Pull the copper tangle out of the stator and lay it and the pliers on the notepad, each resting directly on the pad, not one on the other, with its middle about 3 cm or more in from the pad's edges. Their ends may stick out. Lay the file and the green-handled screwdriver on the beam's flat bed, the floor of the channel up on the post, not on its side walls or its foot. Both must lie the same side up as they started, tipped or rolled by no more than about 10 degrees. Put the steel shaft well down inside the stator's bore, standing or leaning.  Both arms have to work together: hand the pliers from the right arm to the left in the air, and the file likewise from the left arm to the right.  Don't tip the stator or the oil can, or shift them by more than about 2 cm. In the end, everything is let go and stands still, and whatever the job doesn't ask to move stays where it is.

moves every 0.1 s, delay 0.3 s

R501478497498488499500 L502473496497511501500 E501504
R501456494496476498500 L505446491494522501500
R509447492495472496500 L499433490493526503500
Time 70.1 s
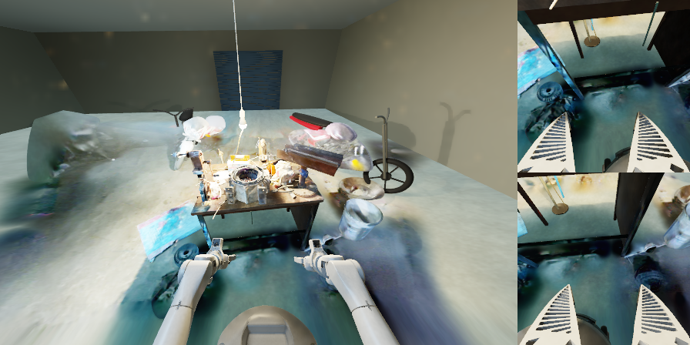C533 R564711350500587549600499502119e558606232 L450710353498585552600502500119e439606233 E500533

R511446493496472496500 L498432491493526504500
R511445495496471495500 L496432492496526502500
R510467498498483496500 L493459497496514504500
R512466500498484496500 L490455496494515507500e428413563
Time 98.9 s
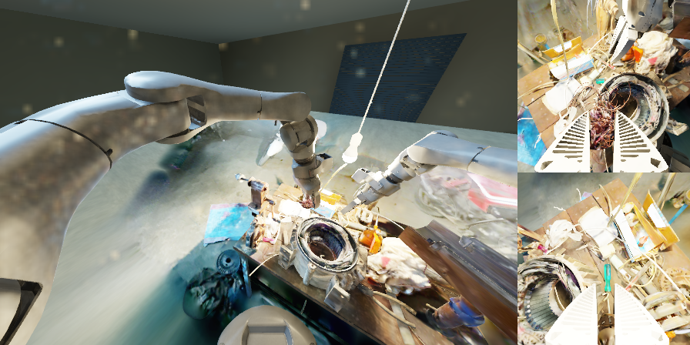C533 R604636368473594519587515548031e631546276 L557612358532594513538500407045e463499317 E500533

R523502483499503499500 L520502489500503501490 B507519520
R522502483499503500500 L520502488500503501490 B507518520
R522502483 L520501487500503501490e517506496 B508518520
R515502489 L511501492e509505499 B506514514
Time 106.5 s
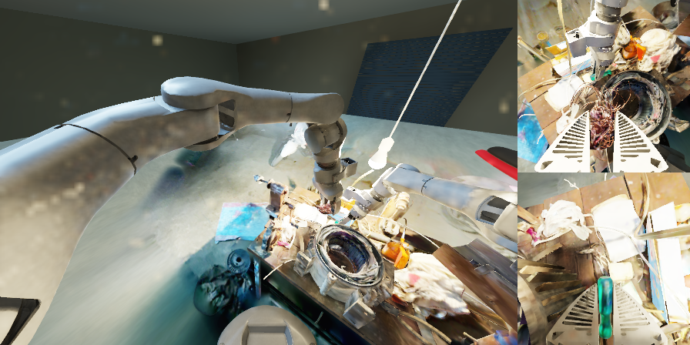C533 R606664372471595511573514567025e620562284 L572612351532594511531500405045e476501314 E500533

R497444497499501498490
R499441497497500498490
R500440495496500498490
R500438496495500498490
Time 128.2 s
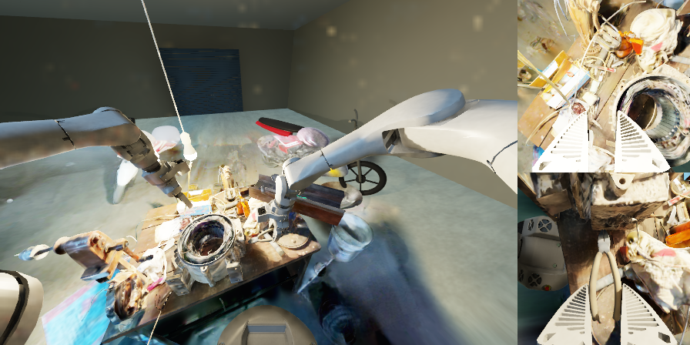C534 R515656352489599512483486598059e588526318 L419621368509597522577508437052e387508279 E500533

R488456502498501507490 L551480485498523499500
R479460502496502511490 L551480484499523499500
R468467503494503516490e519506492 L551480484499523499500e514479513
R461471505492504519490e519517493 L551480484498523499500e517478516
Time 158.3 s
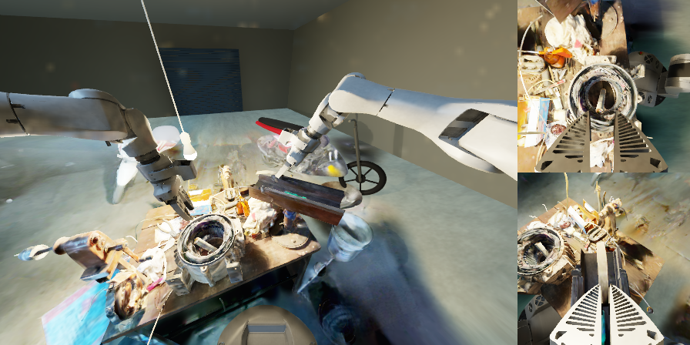C534 R522597390460589524549498587012e604533311 L435608342516599503526499403044e389490270 E500533

R500525499
R499531497499502501490
R499530498
R499527497499502501490e504507496
R499524498e504504497
R501517501
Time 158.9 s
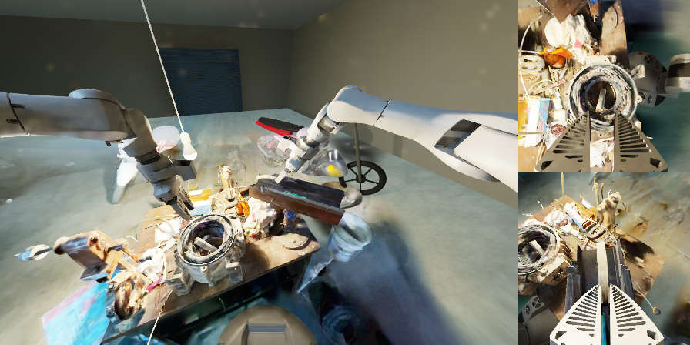C534 R522606390460588525551498586012e604537310 L435609342516599503526499403044e389490270 E500533

R500515501
R502514499
R502510501
R503506501500500499516
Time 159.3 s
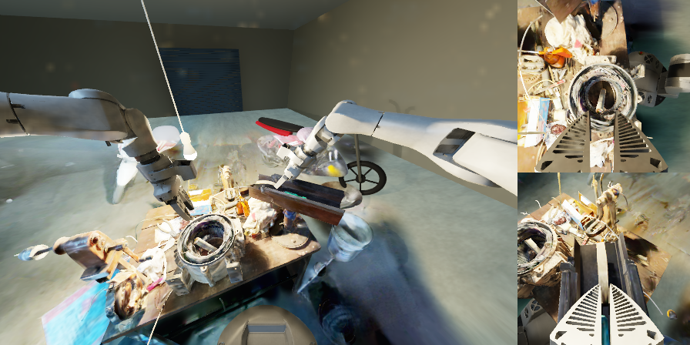C534 R521613389460588525552499585012e605539309 L435609342516599503526499403044e389490270 E500533

R503505501500500499516e501496500
R501503500500500499514
R500498502
hold
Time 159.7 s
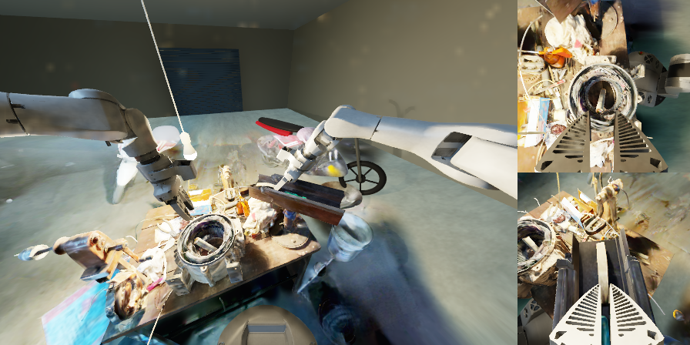C534 R522616389460588525552500585013e606541309 L435609342516599503526499403044e389490270 E500533

hold
hold
hold
hold
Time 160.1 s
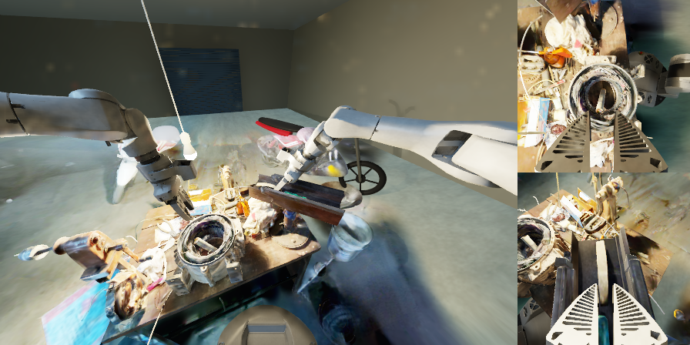C534 R522617389460588525552499585026e606539309 L435609342516599503526499403044e389490270 E500533

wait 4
R505486497
R511472493
R511458493
R510452495
R508448496
R508446497
R504465499e504477498
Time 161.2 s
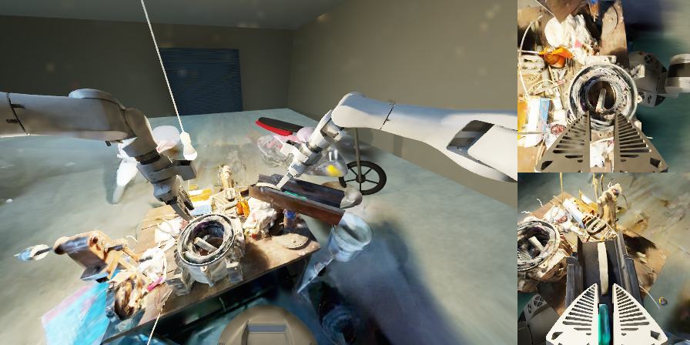C534 R526606386461589524552500585026e608534308 L435608342516599503526499403044e389490270 E500533

R502485501e503487498
R501496502
R499498501
hold
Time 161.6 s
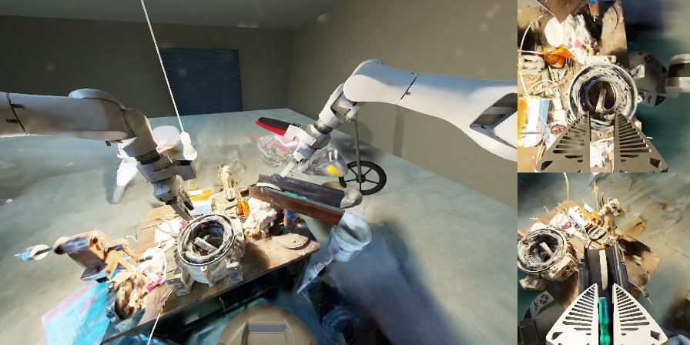C534 R528591385461589524552499586026e609525307 L435608342516599503526499403044e389490270 E500533

hold
hold
hold
hold
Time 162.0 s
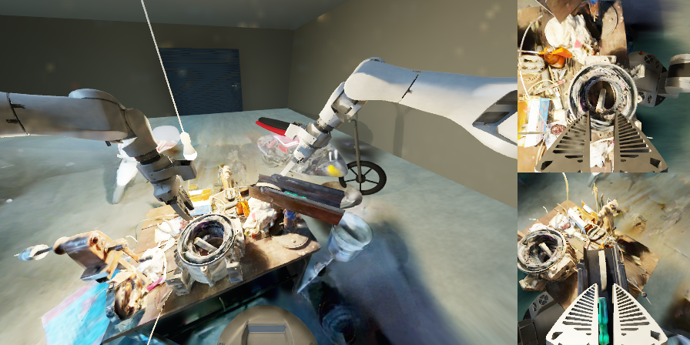C534 R528590385461589525552499585026e610524307 L435608342516599503526499403044e389490270 E500533

hold
hold
hold
hold
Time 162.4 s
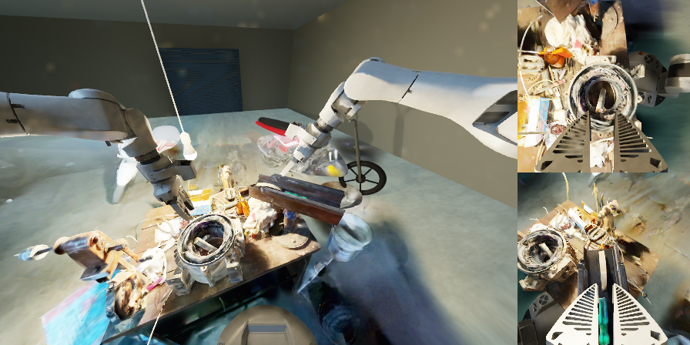C534 R528590385461588525552499585026e610524307 L435608342516599503526499403044e389490270 E500533

hold
hold
hold
hold
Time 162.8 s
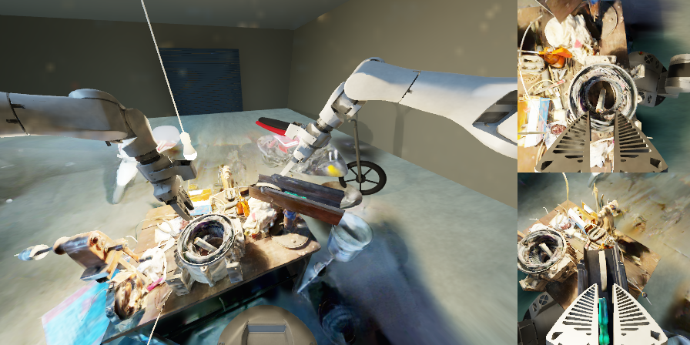C534 R528590385461588525552499585026e610524307 L435608342516599503526499403044e389490270 E500533

hold
hold
hold
hold
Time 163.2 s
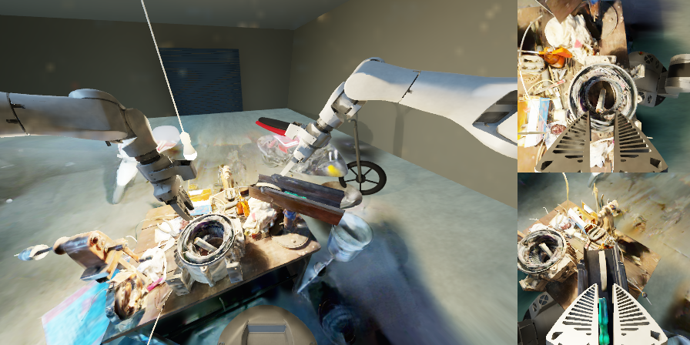C534 R528590385461588525552499585026e610524307 L435608342516599503526499403044e389490270 E500533

done
